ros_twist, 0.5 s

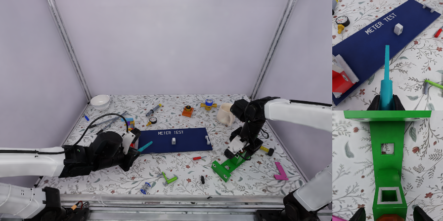R 241 -297 85, 1 1 -100, 82 58 1, 56. L 208 141 115, 60 -51 -62, -65 -76 0, 13. Camera -173 6 660, 77 2 -64, 1 -100 -2

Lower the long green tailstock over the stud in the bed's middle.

right_twist: {linear: {x: -0.003, y: -0.001, z: -0.024}, angular: {x: 0.00, y: 0.02, z: 0.01}}
right_gripper: {position: 0.056}
left_twist: {linear: {x: 0.000, y: 0.000, z: 0.000}, angular: {x: 0.00, y: 0.00, z: 0.00}}
left_gripper: {position: 0.000}
